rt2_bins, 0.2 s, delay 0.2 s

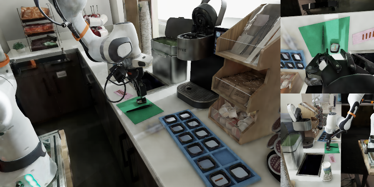R 488 129 36, 13 -3 -99, 11 99 -2, 56. Camera 193 -551 468, 34 80 -49, 89 -44 -9

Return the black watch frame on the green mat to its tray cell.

0 128 128 128 128 129 128 94
